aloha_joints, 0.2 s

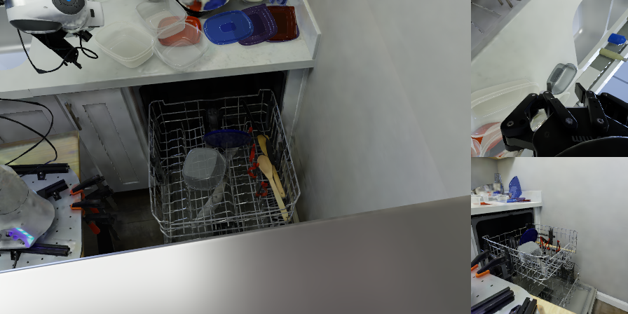R joints 17 -24 32 -145 73 126 -42, 220 464 167, -23 68 -69, -63 44 65, 49. Camera 481 -606 903, 14 54 -83, 97 -25 0
[0.304, -0.420, 0.557, -2.533, 1.272, 2.208, -0.727, 0.56]

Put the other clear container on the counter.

[0.232, -0.438, 0.474, -2.578, 1.239, 2.106, -0.468, 0.62]
